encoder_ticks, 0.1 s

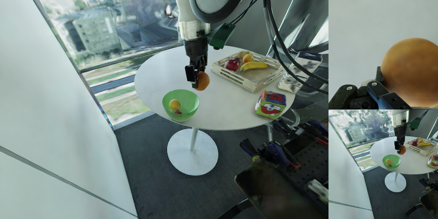R joints 13 16 15 -114 -7 119 0, 500 244 145, -12 -11 -99, -53 85 -3, 68. Camera 153 539 448, 65 -26 -71, -44 -90 -8
2199,2225,2215,756,1967,3404,2045,68

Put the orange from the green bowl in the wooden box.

2174,2173,2193,690,1993,3435,2076,27
